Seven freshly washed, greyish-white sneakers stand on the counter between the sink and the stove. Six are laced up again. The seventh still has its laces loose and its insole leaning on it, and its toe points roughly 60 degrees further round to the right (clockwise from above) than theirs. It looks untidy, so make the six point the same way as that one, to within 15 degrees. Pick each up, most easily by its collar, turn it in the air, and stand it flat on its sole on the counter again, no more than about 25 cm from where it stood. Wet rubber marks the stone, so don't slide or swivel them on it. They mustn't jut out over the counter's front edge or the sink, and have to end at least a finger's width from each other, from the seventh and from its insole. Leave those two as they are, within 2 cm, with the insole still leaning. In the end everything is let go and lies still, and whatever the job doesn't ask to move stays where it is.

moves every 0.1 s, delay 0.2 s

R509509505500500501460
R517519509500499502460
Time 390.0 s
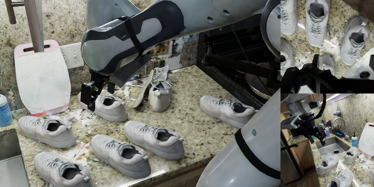C535 R472643443489598514446505416088e562540356

R525528515499499504462
R531534519499498505472
R530534520499498506481
R529534519500497506491
R527534519500497506500
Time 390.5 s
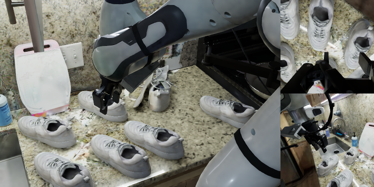C535 R480651448486598513446503416047e562540358

R526534519500498506500
R527535519499498506500
R527535519500499505500
R526535518500499504500
R526535516500499504500
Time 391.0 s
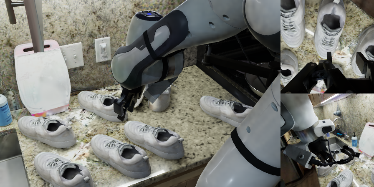C535 R491664455479597511447498416047e560540364

R526535515500499503500
R527535515500499503500
R529535515
R530534515
R527529514
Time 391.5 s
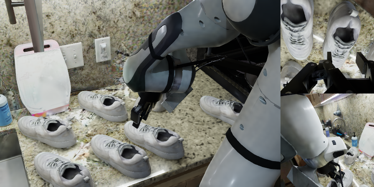C535 R502677460475596509446494416047e555540373

R526526515
R524523516
R521520517502499498500
R519517517502499497500
R515514516502499497500
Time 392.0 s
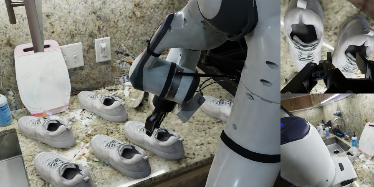C535 R513687462474596509446493416047e548542380

R512511515502499497500
R510509513
R509507512
R509506511
R509505511501500499500
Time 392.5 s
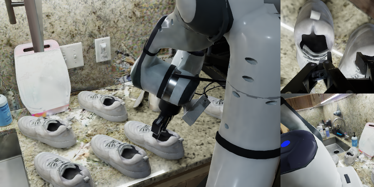C535 R517692465477597510446495416047e541543384

R509505511
R508504510
R506502509
R503501507
R501499506
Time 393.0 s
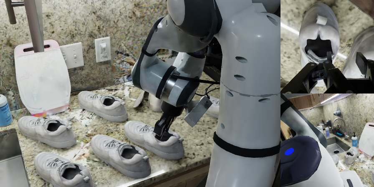C535 R520694466478597510445497416047e538544386

R500499506
R500498506
R500499505
R500499503
hold
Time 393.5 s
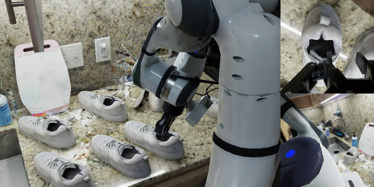C535 R520694468478597511446497416047e537545387

hold
hold
hold
R498515503
R495529506500500499500
R494538508
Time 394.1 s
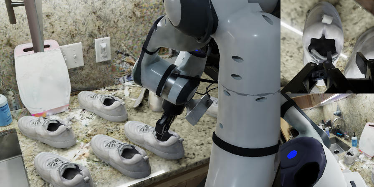C535 R520694468477597511446496416047e535546389

R494547510500500496500
R494550510500500496500
R496543509500500497500
R498535507
R500522505
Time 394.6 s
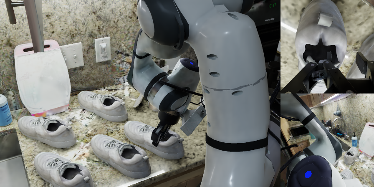C535 R517708469477597511445497416047e524552396

R501512504
R501505503500500500460
R501501502500500500460
R501499501500500500460
R501499500500500500464
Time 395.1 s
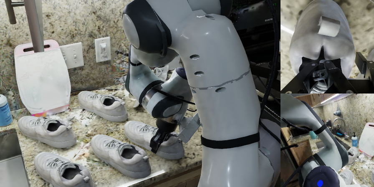C535 R517714471478597511445497416035e519558402

R501499499500500499474
R502499500501500499480
R502498500501500499481
R502498500501500499481
R502498500
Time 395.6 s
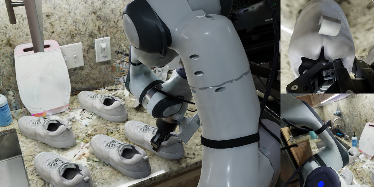C535 R516714471478597510446496416019e519558402

R502498500
R502498500
R502498500
R502490498
R503483497
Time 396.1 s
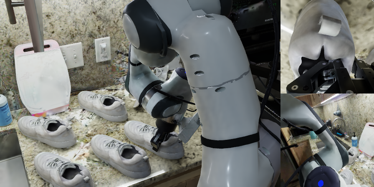C535 R516715471478597511446497416019e519558402

R502472496
R500463495
R497460494
R494461492499502503490
R493472490499502503490
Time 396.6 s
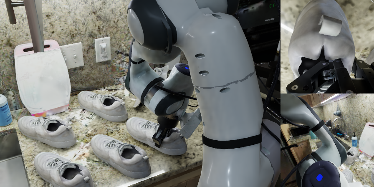C535 R519708472481597512446500416018e522555399

R493482489
R495490489
R496494491
R496495493
R496495494
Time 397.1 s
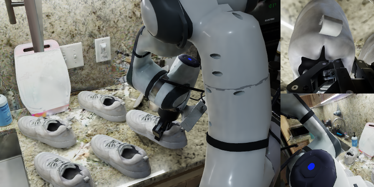C535 R518702471478597512445498416018e527550394

R496495495
R497496496
R498497498
hold
hold
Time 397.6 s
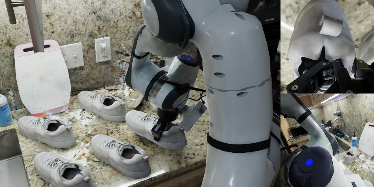C535 R517701470479597512445498417018e528549393

hold
hold
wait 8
R500501502500504500490
R500500502500509500490
R499500504499516500490
